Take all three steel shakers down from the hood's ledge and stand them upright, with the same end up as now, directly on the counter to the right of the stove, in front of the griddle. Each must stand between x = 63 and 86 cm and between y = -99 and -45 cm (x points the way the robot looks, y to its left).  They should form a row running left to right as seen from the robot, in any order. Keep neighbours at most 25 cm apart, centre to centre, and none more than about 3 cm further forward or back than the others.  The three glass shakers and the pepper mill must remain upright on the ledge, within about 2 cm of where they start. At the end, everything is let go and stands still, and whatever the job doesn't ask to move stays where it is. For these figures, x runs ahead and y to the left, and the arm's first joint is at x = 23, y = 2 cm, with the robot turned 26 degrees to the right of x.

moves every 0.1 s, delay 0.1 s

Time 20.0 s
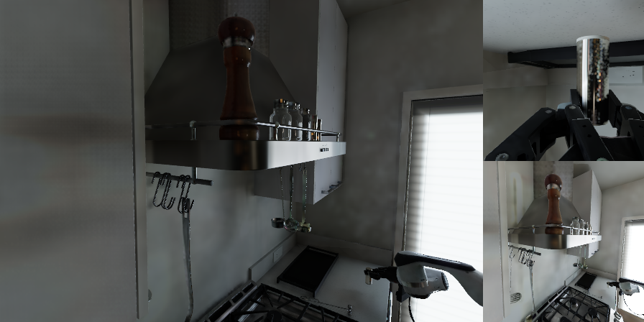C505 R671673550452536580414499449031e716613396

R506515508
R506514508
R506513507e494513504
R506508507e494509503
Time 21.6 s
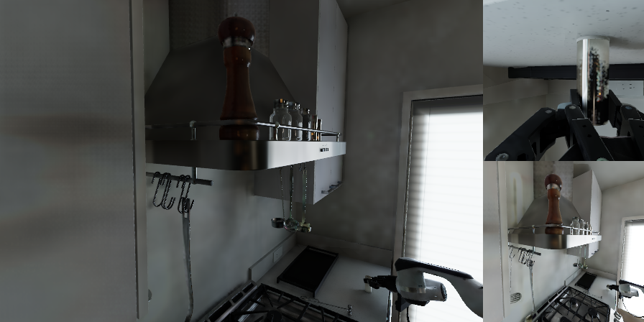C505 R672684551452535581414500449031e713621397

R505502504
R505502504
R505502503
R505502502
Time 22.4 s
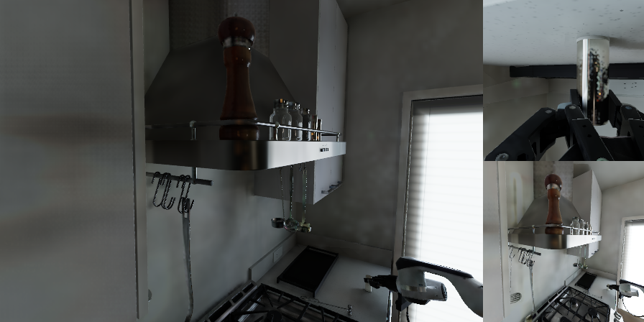C505 R673684552452534581414500449031e712621398

R500502499
R500502499
R500502499500501500521
R500502499500501500521
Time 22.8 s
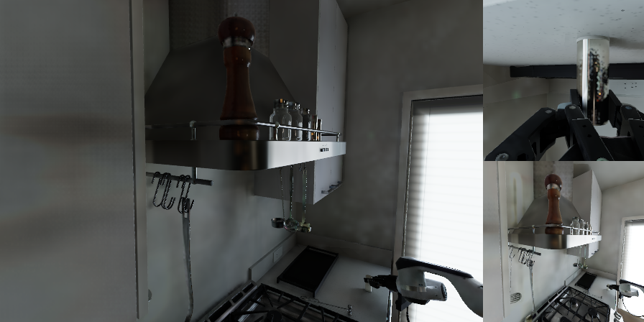C505 R673684552452534581414500449031e712621398

R500502499500501500521
R500500499500501500513
R500496500
R501492501
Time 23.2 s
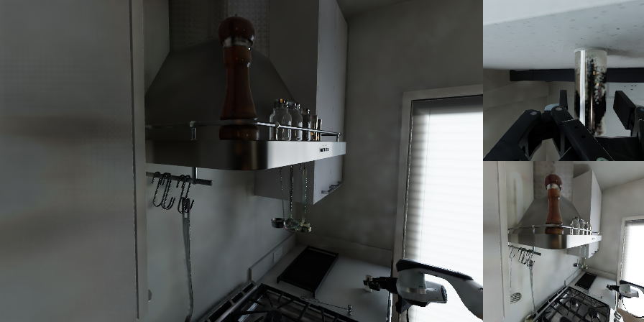C505 R673687552452534581414500449052e712622398

R501492501
R500492501
R499494500
R499496499
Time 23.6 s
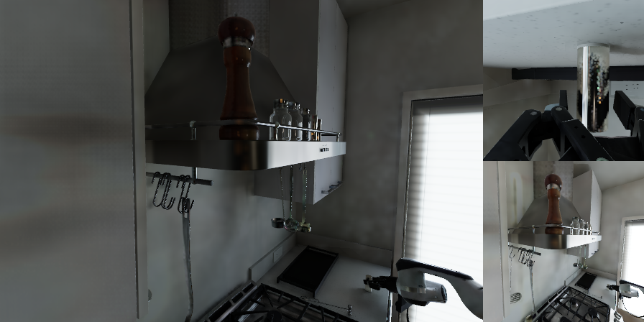C505 R673685552453534581414500450052e712622398

R498498499
R498499498
R501491494
R505483489
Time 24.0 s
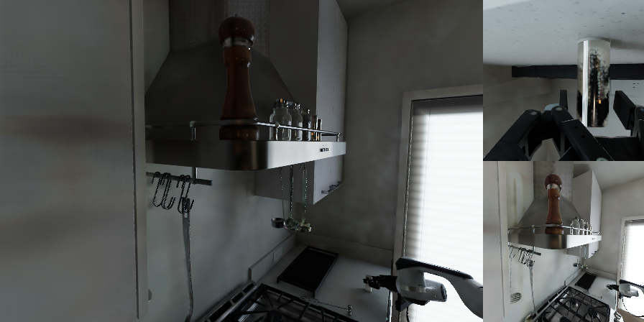C505 R673684552453534581414501450052e712621398

R509471483
R512462477
R509456473
R504453470498498502500
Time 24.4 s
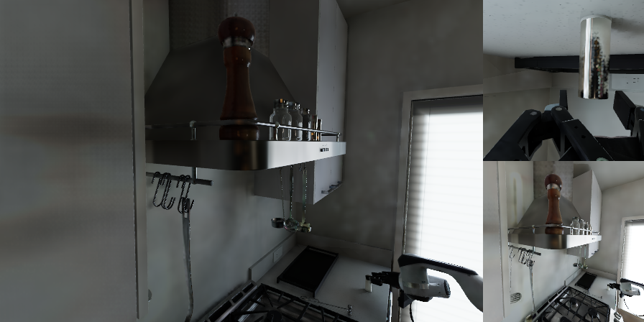C505 R676677550454534582413502450052e716616395

R491448465498497502500
R481444461498496502500
R473439458497495501500
R469436455497495501500
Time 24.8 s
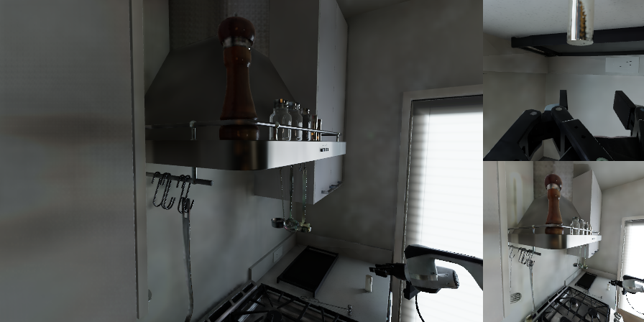C505 R674661542452532581414502448052e723605389

R469435454497495500500
R470434453497495500500
R471435452497495500500
R472436452497495500500
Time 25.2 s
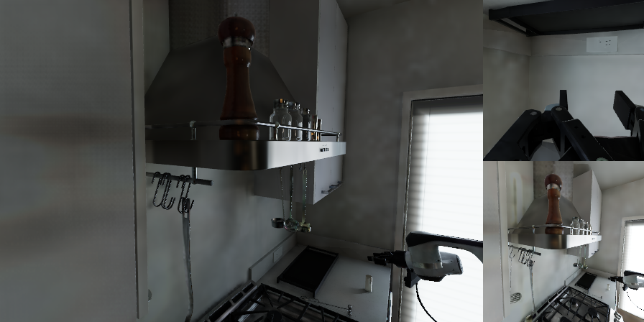C505 R665640532447532579417501444052e726590381

R473436453497495500500
R473437454497495499500
R473437455497495499500
R472437456497495499500
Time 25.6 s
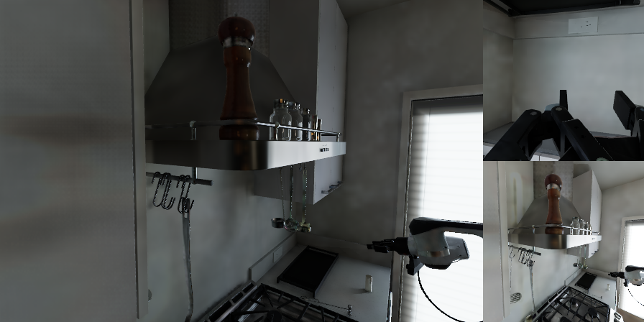C505 R657620520444532576420501440052e726574372

R471437456496494499500
R471437456496494500500
R472437457496494499500
R473437458496494499500
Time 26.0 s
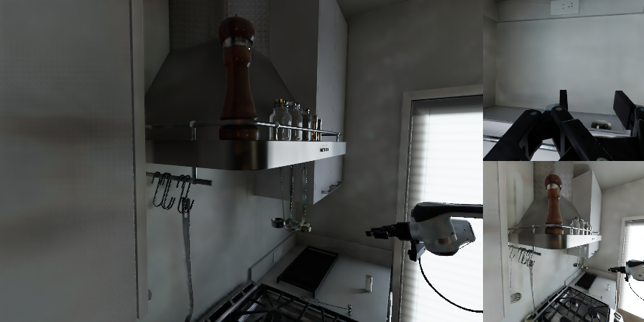C505 R648599508440531574423501437052e722559360

R473437459497494499500e473459451
R473437460497495499500e473464452
R473436460497495500500
R473435460497495499500
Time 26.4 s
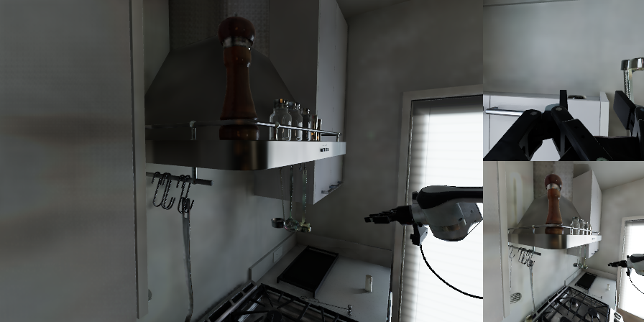C505 R639579497437532570426501433052e715547347

R475434461498494499500
R475433461498494499500
R476432462499494499500
R476428462499495499500
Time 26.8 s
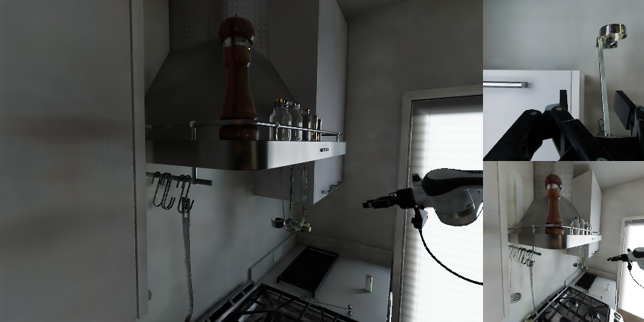C505 R629561485433533567429500429052e708541335

R477425463499495499500
R477424462499495499500
R477423463499495499500
R478423463500495499500
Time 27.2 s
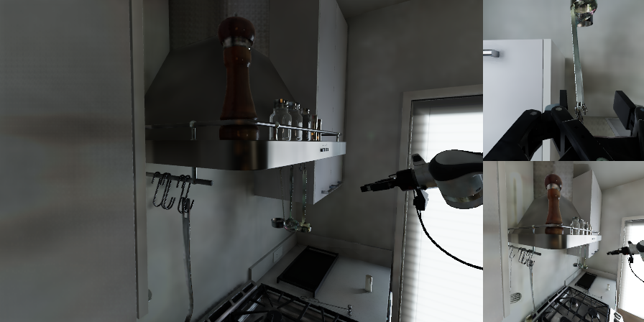C505 R620542474430533563433499426052e703538326

R478422463500495499500
R478422462500495498500
R478422461500495498500
R479421461500496498500
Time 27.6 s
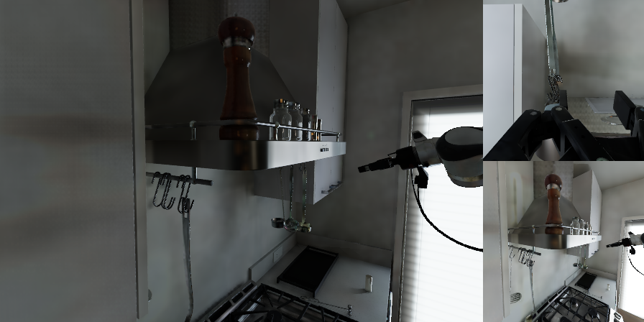C505 R611522463426533559437499422052e699537322

R478421462499496498500
R478421464499497498500
R473422475499497498500
R469422485500498497500
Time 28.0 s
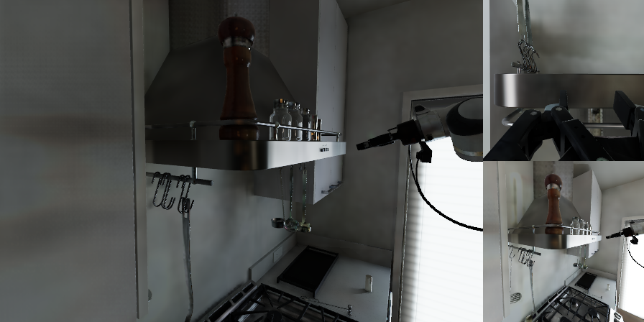C505 R603501452423532555442499419052e695535321

R466430502500499497500
R463437514
R467448520
R473456520
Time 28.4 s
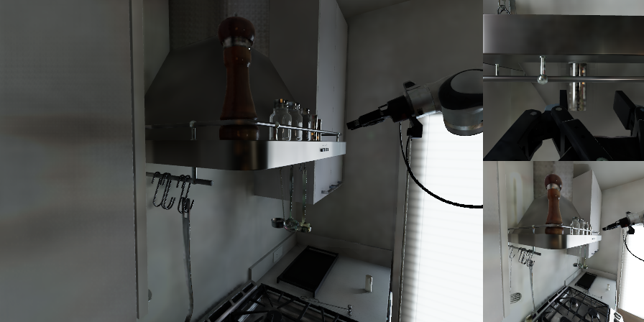C505 R592485451422533553444499417052e686530327

R486466513
R497472504
R504477496
R508480491
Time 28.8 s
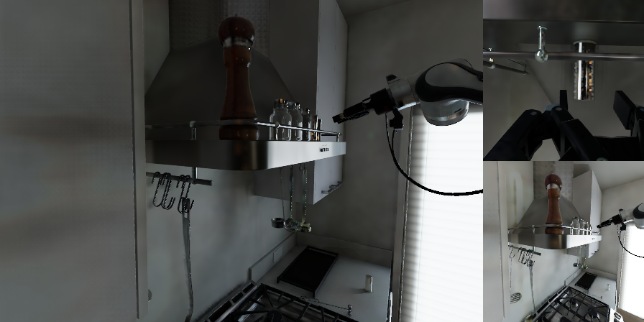C505 R584480457423534554442500418052e677528335

R509482489
R508484489
R506487491
R504492494
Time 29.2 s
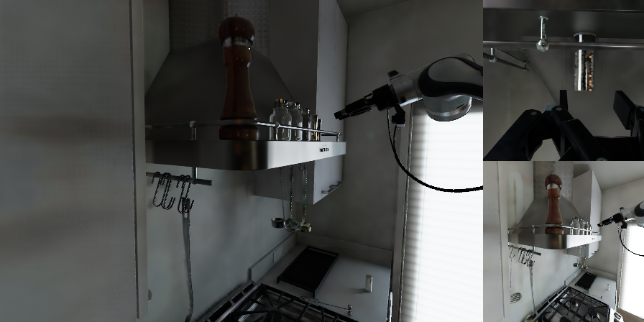C505 R586477456423534554443500418052e676527336

R502497496
hold
R500502500
R500502500
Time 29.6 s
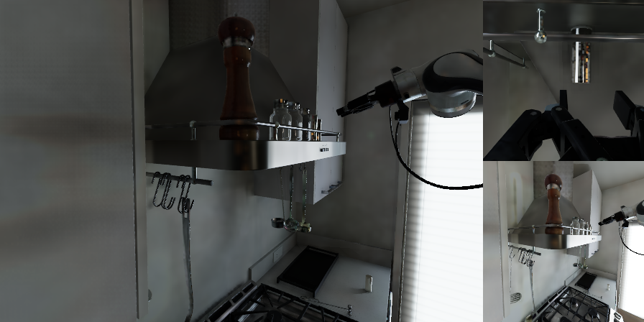C505 R586475455422534553443500418052e676527336

R500502500
R500502500
R500502500
R500502500
R500502500
R500502500
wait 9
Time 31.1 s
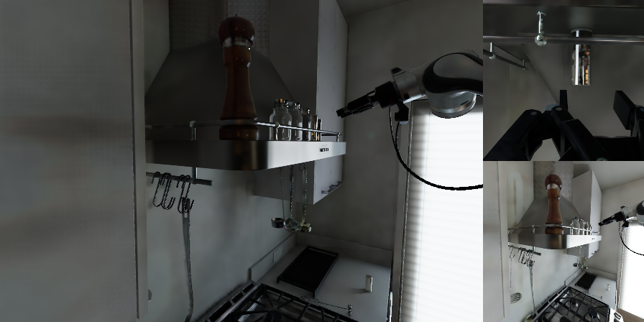C505 R587476455423535553443500418052e676527336

hold
R493503505
R487506509
R481508514
R477509519
R475509522
R475509523
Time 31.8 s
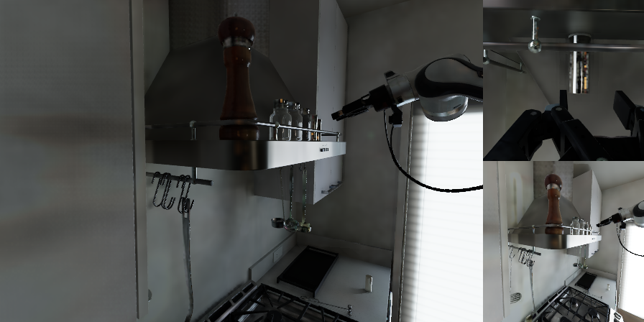C505 R582479457423535553444500417052e675527337

R476507523
R480505521
R483502519
R489498514
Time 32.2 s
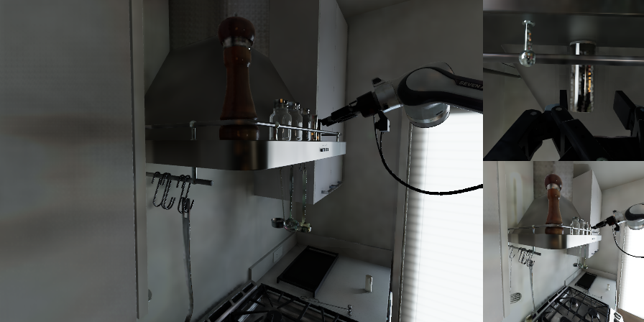C505 R575483461424536553443501418052e671527340

R490496513
R491494512
R491494512
R490495513
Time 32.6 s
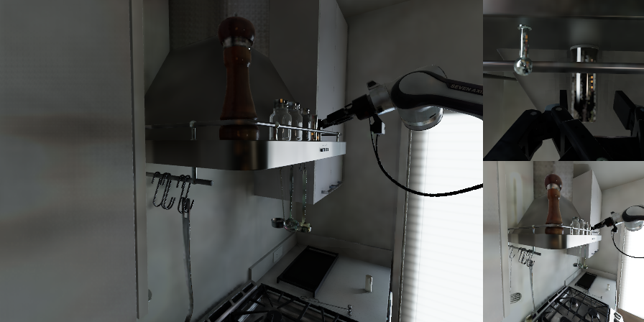C505 R573485463424536553443500418052e670527341

R489495513
R491494512
R492493511
R494493511
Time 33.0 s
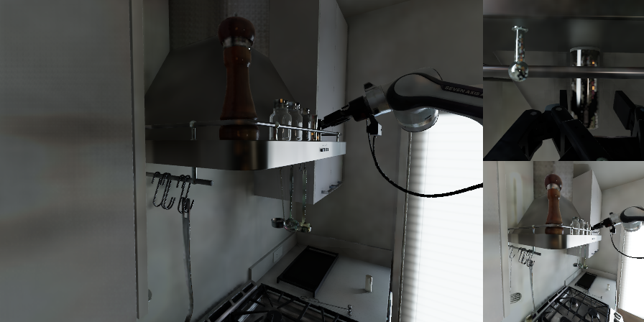C505 R571486464424536553443500418052e668527342

R495492510
R496492509
R497492509
R497491508
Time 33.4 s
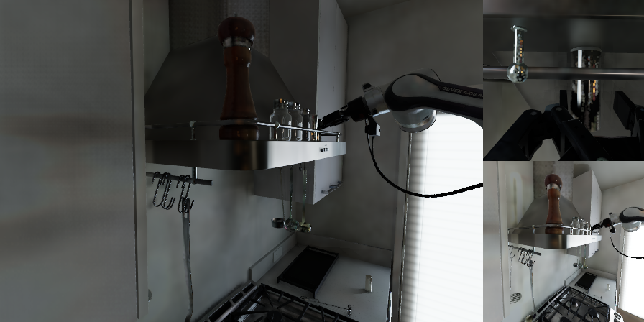C505 R570486465424536553443500418052e668527342

R497492508
R497493507
R497496506
R498497503
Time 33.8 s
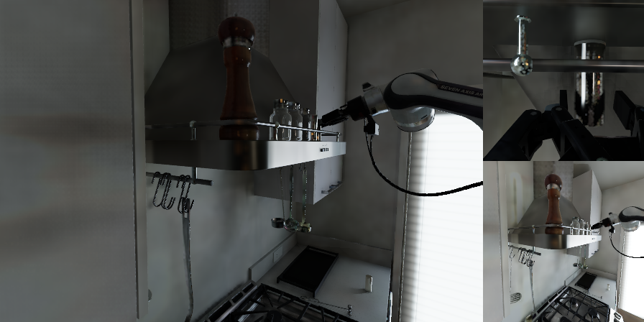C505 R570484466423535553443500418052e667527343

hold
hold
hold
R502501499
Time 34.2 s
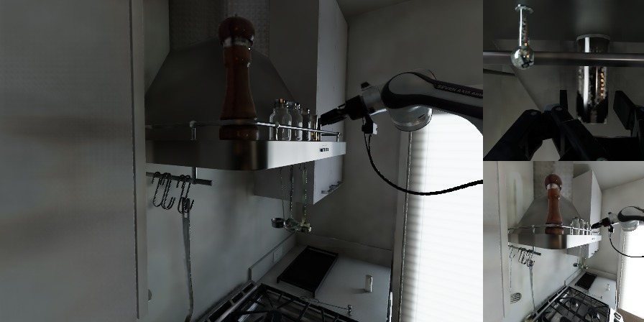C505 R569483467423534554443500418052e665527344

R501502499
R501502498
R500502498
R500502498
R500502498
R501502498
R501502498
R501502498
R501502498
R501502498
R501501498
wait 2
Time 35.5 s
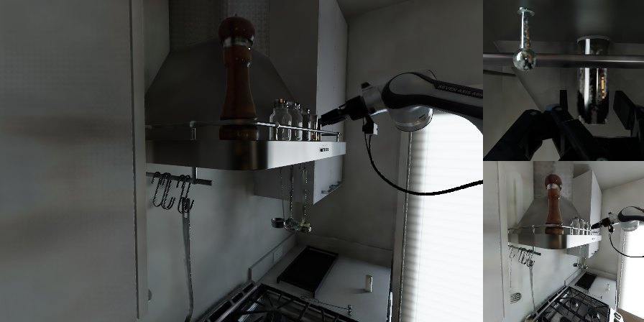C505 R570484467423534553443500418052e666527344

hold
hold
hold
hold
R499500500500501500460
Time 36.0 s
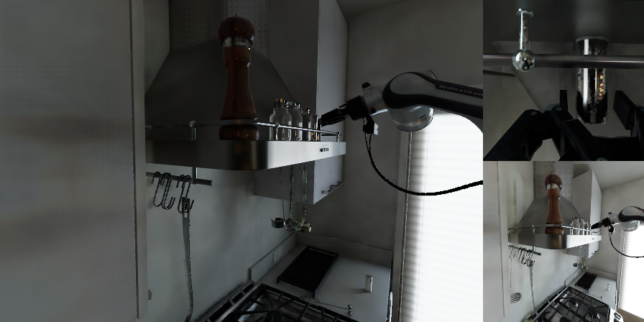C505 R570484467422534553443500418052e666527344

R499500500500501500460
R500500500500501500460
R500500501500501500462
R501500502500501500469
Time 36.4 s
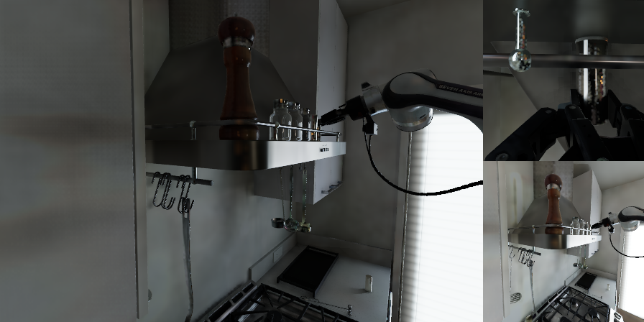C505 R569484466422534553444500417031e666527344

R501500502500501500469
R501500502500501500469
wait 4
R501490501
R501481501
R500469501
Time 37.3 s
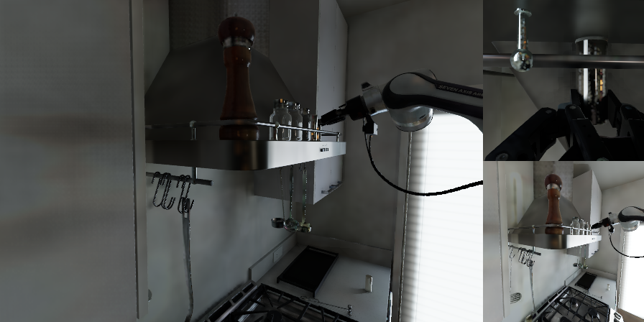C505 R569483466423534553443500418031e666527344

R500460501
R501458501
R502457501
R511466493
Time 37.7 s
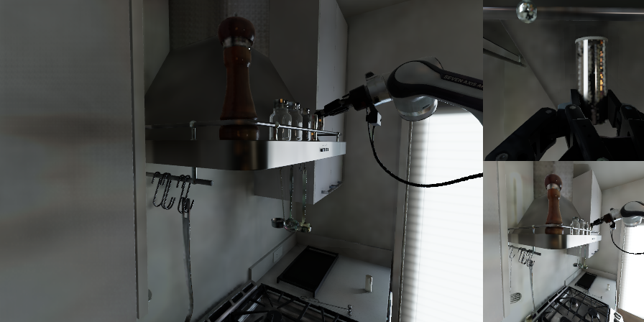C505 R572474466423533554442500418031e663527346

R520475485
R527483479
R535491474
R541496470
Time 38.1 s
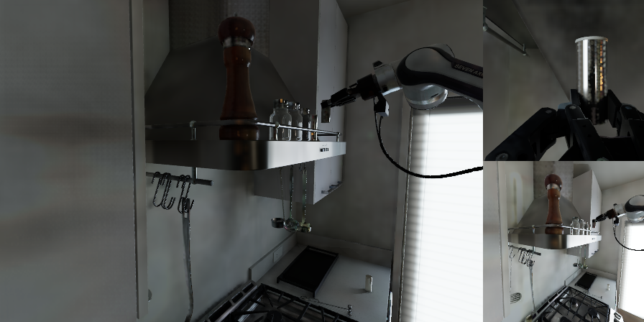C505 R578466463423532556441500419031e663527347

R542501467498498498490
R542508466498497498490
R542514467498497499490
R540518470498497499490
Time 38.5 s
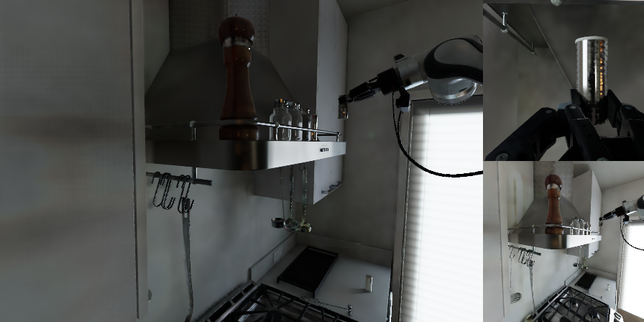C505 R591464457424532556441501420031e672527341

R534530481498498499490e533507468
R527539492e528507471
R521545501499499498490
R515547508
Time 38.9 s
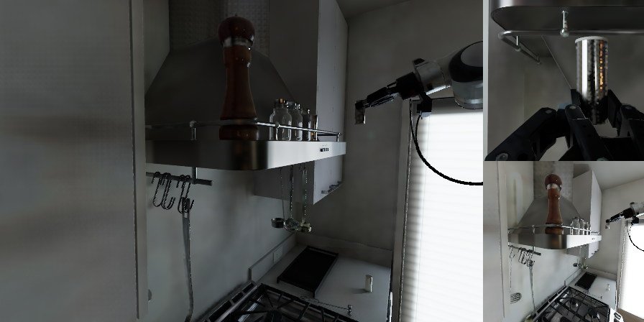C505 R602471453425534556440499420031e681529333

R512547512501499500490
R511546513
R512546513502499501490
R514545514501499501490
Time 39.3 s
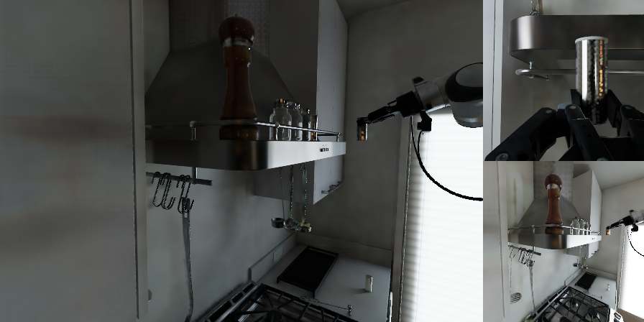C505 R606485458426536557438500421031e686530328

R515544514501499502490
R515543514501499502490
R515543515501499503490
R514542515501499503490
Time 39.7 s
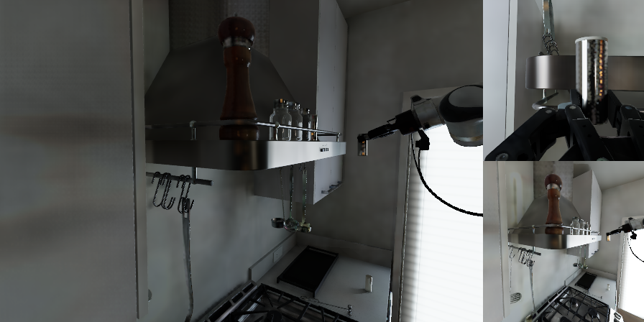C505 R610499463428536559437501422031e690532326

R514542515501500503490
R514542516
R513541516
R513541516501499502490
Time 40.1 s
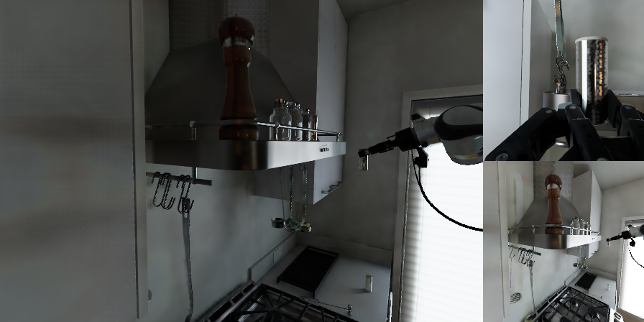C505 R614512468429536561435501424031e693533325

R512540516501499503490
R511539516502499503490
R511539516502499503490
R511539517502499503490
